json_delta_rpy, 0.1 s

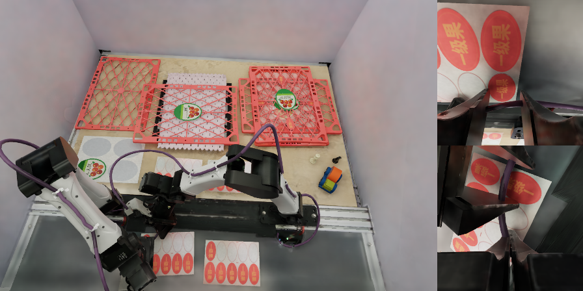R -89 127 25, -70 39 -60, 72 44 -54, 0. L -121 179 21, -1 3 -100, -11 99 4, 39. Camera -180 -47 867, 46 0 -89, 5 -100 2

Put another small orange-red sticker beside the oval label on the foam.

{"left": {"position": {"x": 0.7, "y": -1.1, "z": -0.1}, "rotation": {"roll": -0.2, "pitch": 0.0, "yaw": 0.1}, "grip": 0.35}}
